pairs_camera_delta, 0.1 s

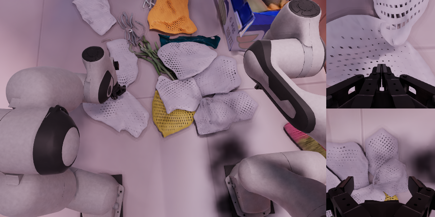R 325 -117 858, 1 35 94, 8 93 -35, 85. L -214 -54 1066, 2 36 93, 100 -7 1, 1. Camera 1074, -1 -34 -94

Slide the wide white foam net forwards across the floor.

L: position x=+5 y=+24 z=-4 rotation rx=+1.1 ry=-0.7 rz=-0.3 grip=-1
